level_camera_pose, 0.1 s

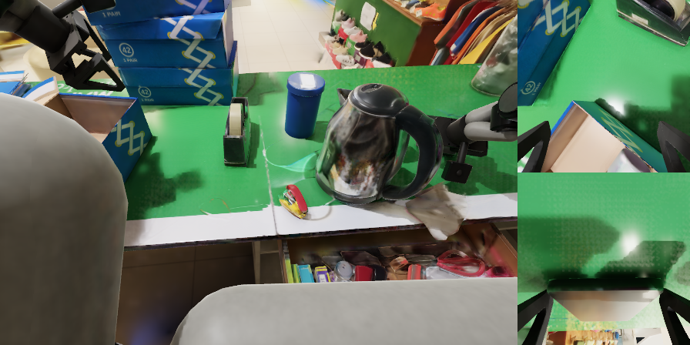R 453 431 487, 14 84 52, -97 0 26, 88. L -275 222 460, 38 81 45, 50 23 -83, 88. Base. Camera 446, 0 74 67, 100 0 0
R613608372514584552403500526088 L431555365538581545550523417088 B500500500

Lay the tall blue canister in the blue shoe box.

R613607372514584553403500526090 L431555365537580546551524417090
